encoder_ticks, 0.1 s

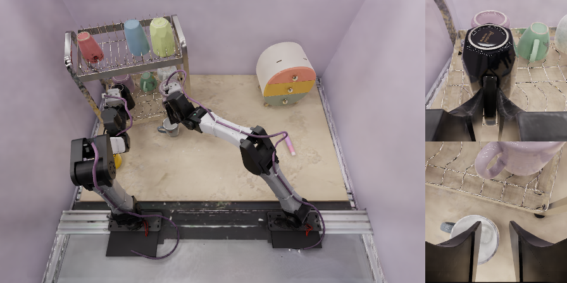R joints 51 138 121 -18 16 14, 437 174 115, 70 44 -56, 50 -87 -6, 36. L joints 12 99 39 55 0 1, 468 402 143, 98 20 -9, 20 -98 0, 15. Camera -169 15 954, 49 -1 -87, 0 -100 1
2628,3618,3429,1840,2225,2213,36,2185,3176,2494,2675,2049,2054,15

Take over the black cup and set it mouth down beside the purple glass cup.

2630,3644,3370,1926,2231,2217,36,2185,3201,2473,2695,2047,2061,0
